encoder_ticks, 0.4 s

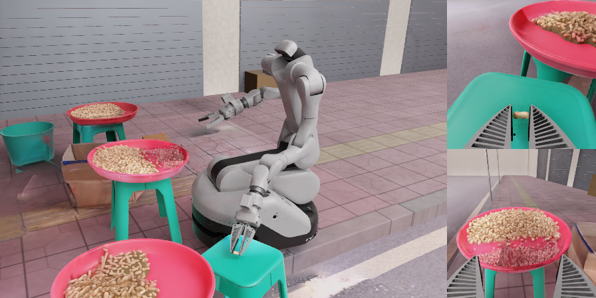R joints -143 3 8 -167 4 -24 8, 359 -247 622, 93 3 -35, 4 -100 1, 119. L joints 78 -9 -30 -106 -7 41 18, 479 565 351, 55 56 -62, 71 -70 0, 26. Camera 956 1752 1231, -32 -88 -34, -94 34 0
418,2087,2139,153,2090,1775,2135,119,2930,1942,1705,843,1971,2517,2256,26

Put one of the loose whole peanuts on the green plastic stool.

418,2087,2139,153,2090,1775,2135,119,2940,1970,1722,879,1930,2484,2278,34
